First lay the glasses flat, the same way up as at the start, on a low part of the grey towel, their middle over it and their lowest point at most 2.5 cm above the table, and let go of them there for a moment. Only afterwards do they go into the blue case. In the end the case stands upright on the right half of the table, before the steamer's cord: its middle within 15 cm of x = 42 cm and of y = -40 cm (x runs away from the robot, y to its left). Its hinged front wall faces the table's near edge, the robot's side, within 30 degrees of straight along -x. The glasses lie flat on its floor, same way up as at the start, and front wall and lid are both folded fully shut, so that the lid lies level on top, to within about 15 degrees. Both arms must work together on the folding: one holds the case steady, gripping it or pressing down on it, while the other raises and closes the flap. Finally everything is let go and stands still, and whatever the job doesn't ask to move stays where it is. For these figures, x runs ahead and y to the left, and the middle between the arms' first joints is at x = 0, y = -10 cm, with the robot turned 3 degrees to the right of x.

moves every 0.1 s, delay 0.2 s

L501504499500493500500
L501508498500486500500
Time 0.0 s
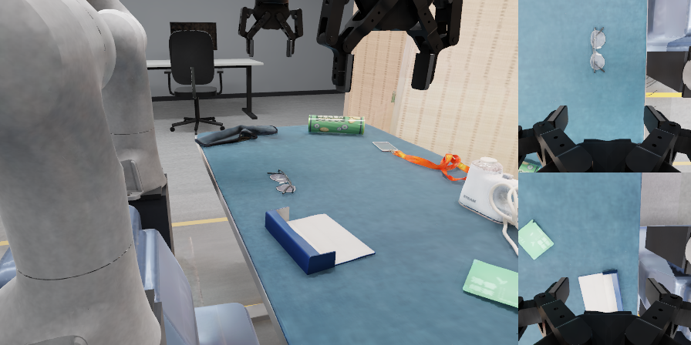C522 R533516346500600500403499475085e418431319 L505515468499600501403499477085e391430440

L503515497500477500500
L504519496500470499500
L505521495501468499494
L504520495501468500494
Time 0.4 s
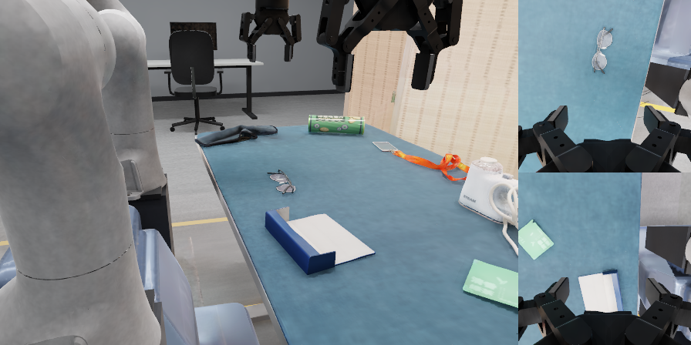C522 R533516346500600500403499475085e418431319 L505519468499600500412499452085e392430439

L504519495500468500493
L505519496500468500500
L505520496501468499495
L505520495501468499500
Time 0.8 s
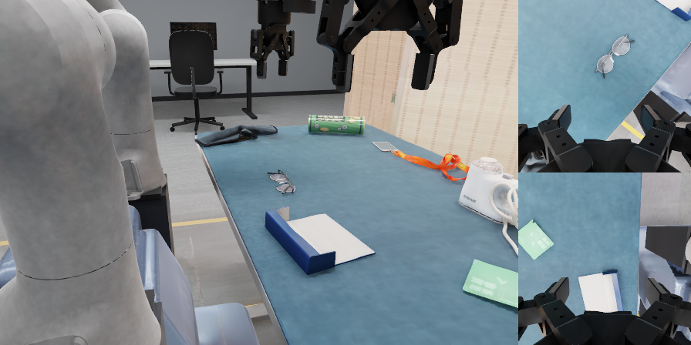C522 R533516346500600500403499475085e418431319 L507527466499600500445499417077e397429434

L504520495500468499500
L504520495500468500500
L505520495500468500495
L505520495500468500495
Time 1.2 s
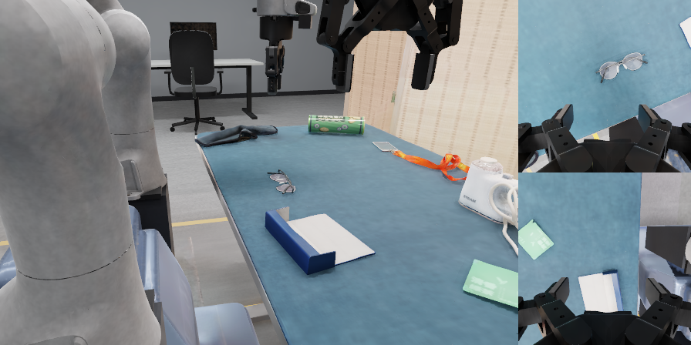C522 R533516346500600500403499475085e418431319 L508535464499600500490500400073e402428431

L504520496500468500494
L504519496501468500500
L505519495501468500495
L504520495500468499500
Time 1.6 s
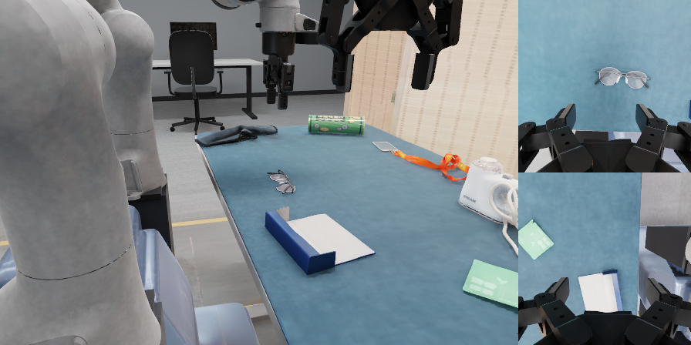C522 R533516346500600500403499475085e418431319 L509543462499600500538500407067e408427429

L504520496500468499500
L504520496500469500500
L505520495500469500495
L506521495500468500495
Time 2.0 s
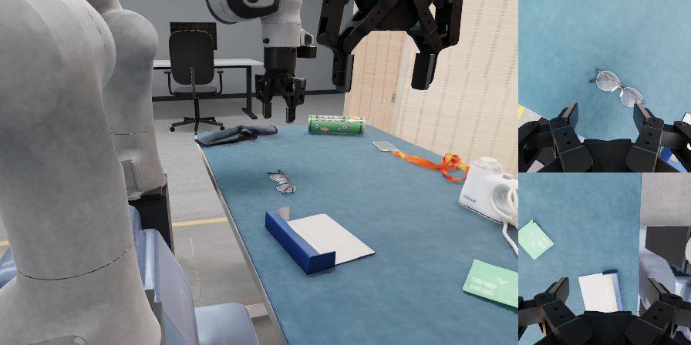C522 R533516346500600500403499475085e418431319 L511551461500600500577500436063e415426429

L505523494501468500494
L506525493501468500500
L508531490500468499495
L509537490500468499500
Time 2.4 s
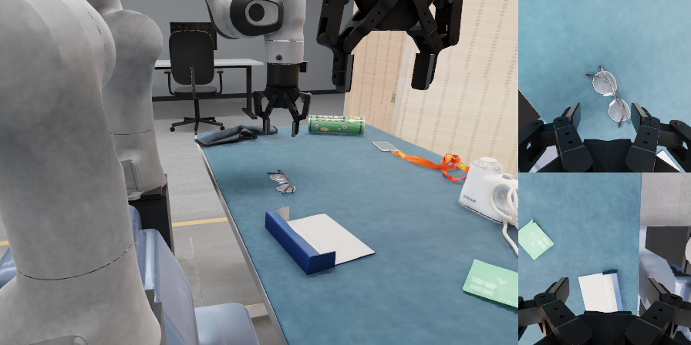C522 R533516346500600500403499475085e418431319 L512559459499600500598501479056e425425431

L510537489500478500500
L511532490500488500500
L509521493500495500500
L506514495
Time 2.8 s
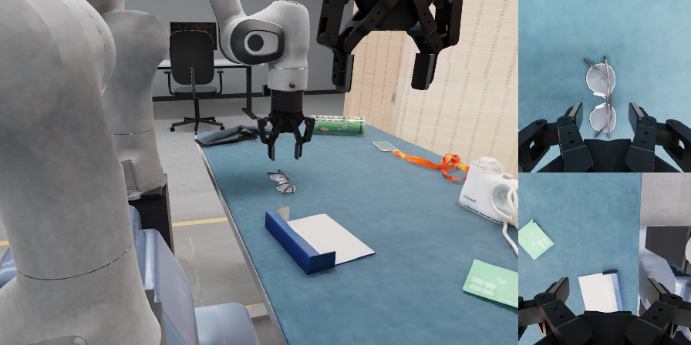C522 R533516346500600500403499475085e418431319 L515573454500600500599500517052e440425442

L502505498
L502501499
hold
hold
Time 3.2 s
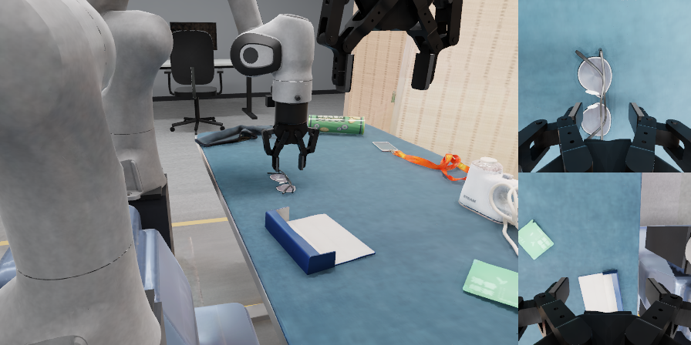C522 R533516346500600500403499475085e418431319 L517578453500600500598500519052e447426456

L500503500
L499506500
L499507499
L499507499
L500506499
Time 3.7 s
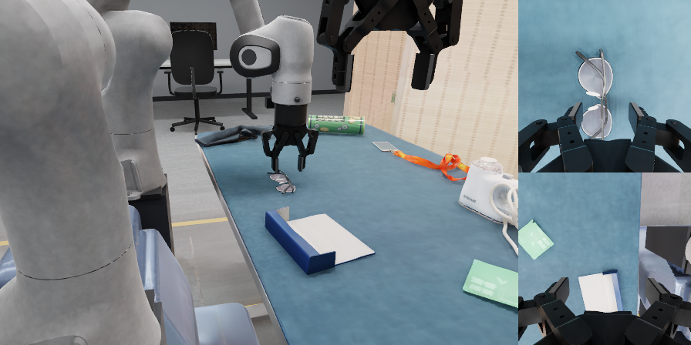C522 R533516346500600500403499475085e418431319 L517579453500600500598500519052e448427457

L500506498
L500506499e507503500
L500507500e508503498
L500506498
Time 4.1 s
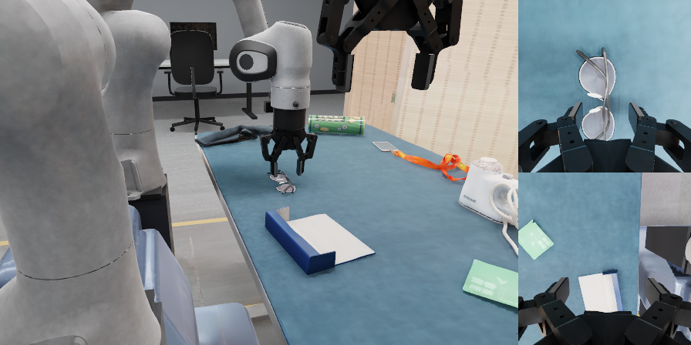C522 R533516346500600500403499475085e418431319 L516582453500600500598500519052e451428461

L500507500
L501508501
L501507500
L501506499e508502495
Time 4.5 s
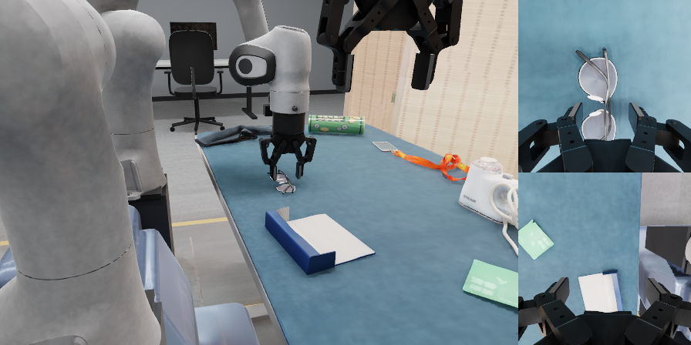C522 R533516346500600500403499475085e418431319 L516584453500600500598500519052e453429461

L501506500e507502492
L501506498
L500506499
L500506502
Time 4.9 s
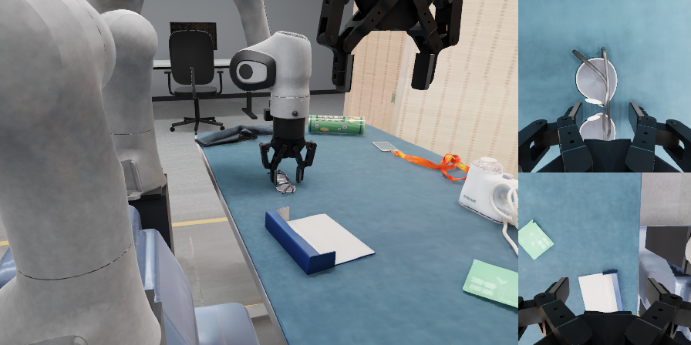C522 R533516346500600500403499475085e418431319 L516587452500600500598500519052e456430460

L501506500
L500500500
hold
hold
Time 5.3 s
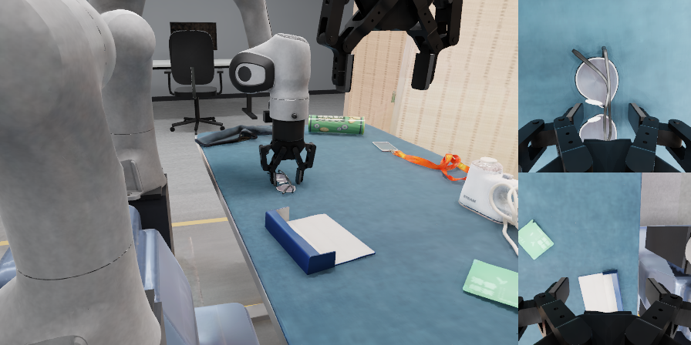C522 R533516346500600500403499475085e418431319 L516588453500600501598500519053e457430461

hold
L499496500500500504500
L499490500499500508500
L501491500499500506460
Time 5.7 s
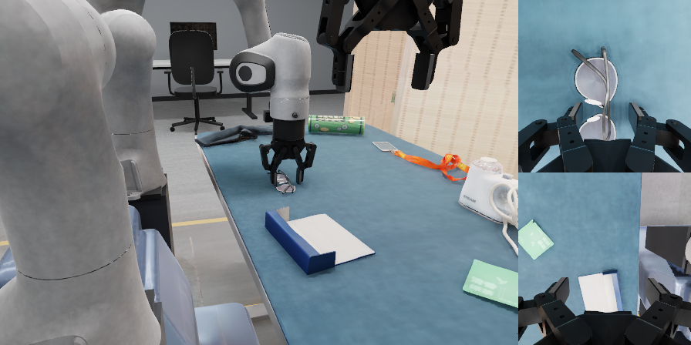C522 R533516346500600500403499475085e418431319 L516587453499600500598501519052e457430461

L503495500500500501460
L499502500500500500460
L500501500500500500460
L502500500500500500469
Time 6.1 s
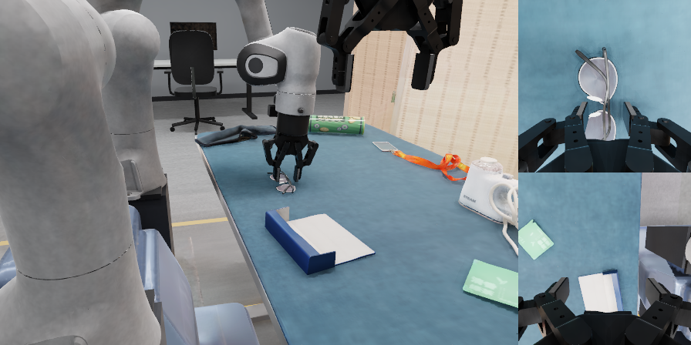C522 R533516346500600500403499475085e418431319 L516585453493600500598507519035e455429460

L501500500500500500479
L501500500500500500488
L500501500500500500491
L500501500500500500491
